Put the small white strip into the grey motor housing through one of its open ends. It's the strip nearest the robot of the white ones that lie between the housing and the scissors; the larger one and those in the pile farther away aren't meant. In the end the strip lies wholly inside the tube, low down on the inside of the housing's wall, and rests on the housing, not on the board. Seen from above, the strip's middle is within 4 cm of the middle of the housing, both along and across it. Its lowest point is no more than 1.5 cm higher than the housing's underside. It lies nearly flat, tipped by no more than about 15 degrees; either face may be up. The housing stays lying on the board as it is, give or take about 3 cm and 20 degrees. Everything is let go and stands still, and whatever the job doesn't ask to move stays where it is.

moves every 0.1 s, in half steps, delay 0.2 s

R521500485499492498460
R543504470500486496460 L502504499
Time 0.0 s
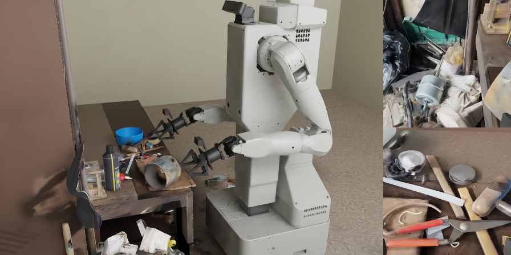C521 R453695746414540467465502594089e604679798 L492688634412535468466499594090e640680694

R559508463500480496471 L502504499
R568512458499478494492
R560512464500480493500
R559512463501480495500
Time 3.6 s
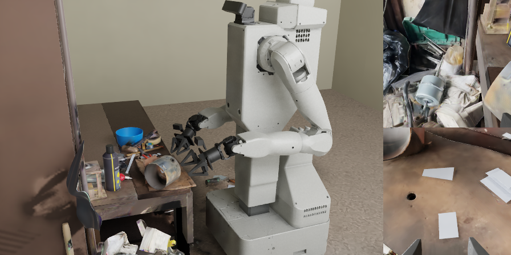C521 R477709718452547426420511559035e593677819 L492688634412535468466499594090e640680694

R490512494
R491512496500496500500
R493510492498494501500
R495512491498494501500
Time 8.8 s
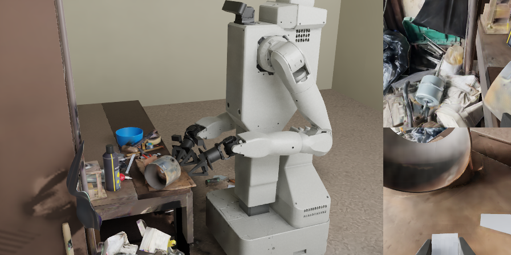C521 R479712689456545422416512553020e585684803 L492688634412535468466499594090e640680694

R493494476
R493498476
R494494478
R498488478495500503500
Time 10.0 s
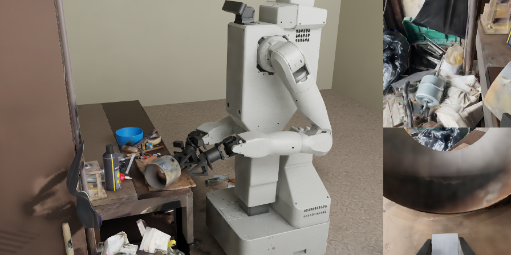C521 R480715679457544421416512553020e584686795 L492688634412535468466499594090e640680694

R495486499
R494486497
R495490499
R497494499
hold
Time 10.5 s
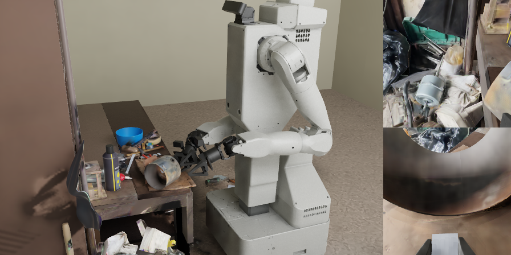C521 R480714679456543421416512553020e584686795 L492688634412535468466499594090e640680694

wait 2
R489502486
R477504469
R466502458
R469502456
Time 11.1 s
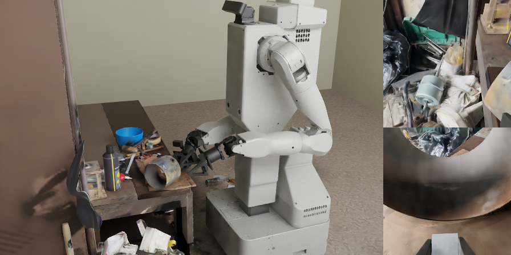C521 R478714677456542421416512553020e582687793 L492688634412535468466499594090e640680694

R473502462
R485504479
R489506486
R491508484
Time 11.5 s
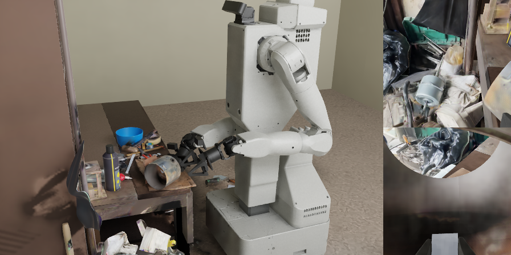C521 R472713669456541420416512553020e577688787 L492688634412535468466499594090e640680694

R491510484
R490502483
R491502484
R492504486
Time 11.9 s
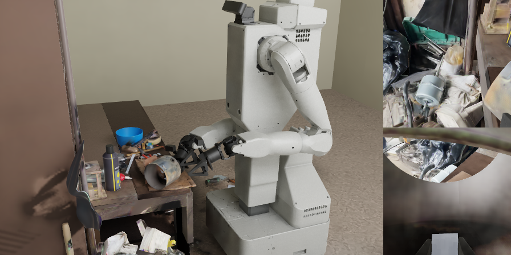C521 R471714667456541420416512553020e575689784 L492688634412535468466499594089e640680694

R492506486
R494506490
R496504493
R499504498e491500505
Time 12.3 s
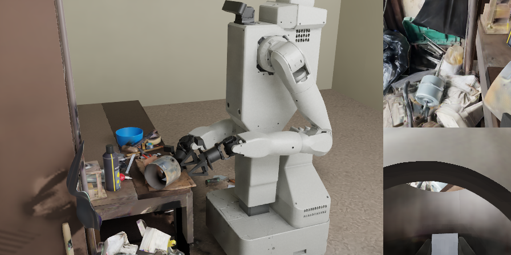C521 R469714664456541420416512553020e573689782 L492688634412535468466499594089e640680694

R500506500e493500509
R501504502
R499504503
R501504502
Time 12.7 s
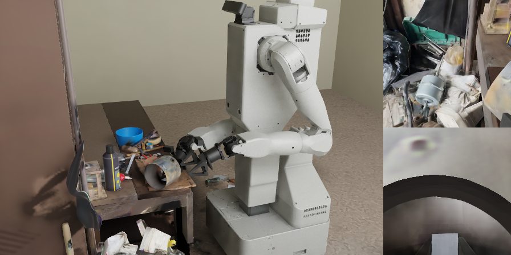C521 R469714663456541420416511553020e572689781 L492688634412535468466499594089e640680694

hold
R500502500500500500514
R500500500500500500510
R500500500500500500505
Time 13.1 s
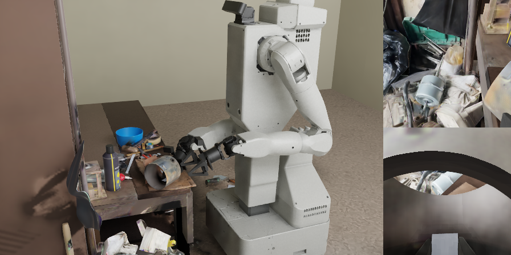C521 R469714663456542421416512553024e572689781 L492688634412535468466499594089e640680694

hold
hold
hold
R506498510
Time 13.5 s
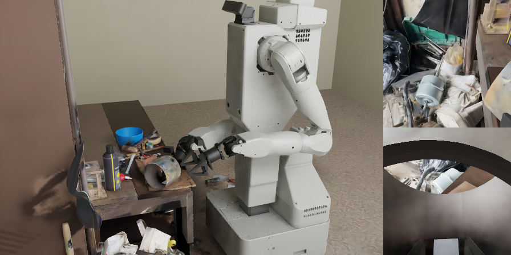C521 R469714664456542421416512553030e573689783 L492688634412535468466499594089e640680694

R513496522
R526494540
R537494555
R526502540
R525500534
R523492531
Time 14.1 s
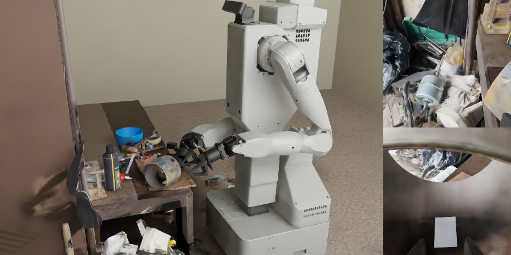C521 R474713672456542421416511553030e577688789 L492688634412535468466499594089e640680694

R523484531
R519494521
R512498521500500500526
R511494519500500500526
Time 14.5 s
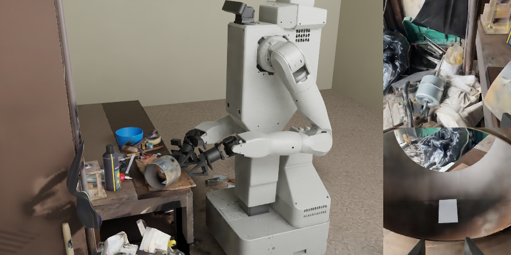C521 R478710677456541421416511553030e581687794 L492688634412535468466499594089e640680694

R510490517500500500515
R511490514
R512494512
R510494513
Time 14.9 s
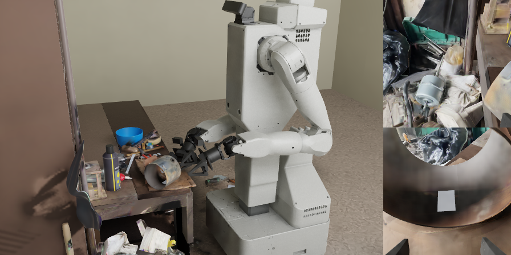C521 R479709680455542421416511553054e583686797 L492688634412535468466499594089e640680694

R510496513
R509496511
R507498508
R504500502
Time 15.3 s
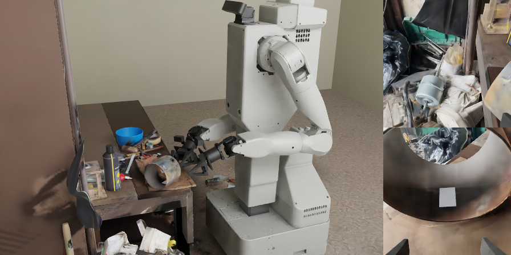C521 R480708682455542421416511553054e584685798 L492688634412535468466499594089e640680694

hold
hold
hold
hold
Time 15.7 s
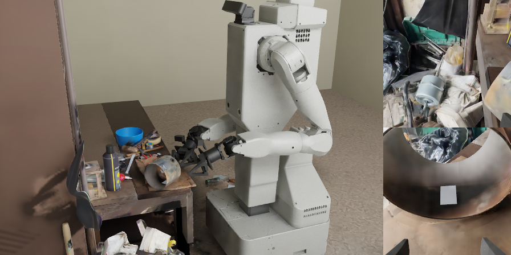C521 R481708682455542421416511553054e585685799 L492688634412535468466499594089e640680694

hold
hold
hold
hold
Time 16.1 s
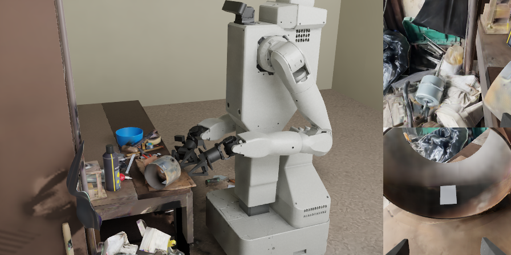C521 R481708682456542421416511553054e585685799 L492688634412535468466499594089e640680694

hold
hold
hold
hold
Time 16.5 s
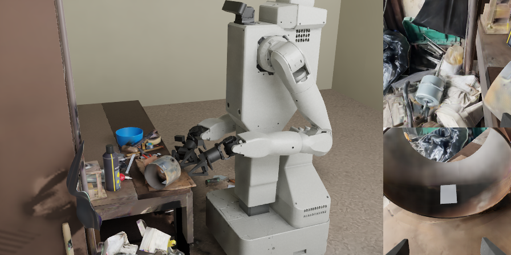C521 R481708682456542421416511553054e585685799 L492688634412535468466499594089e640680694

done
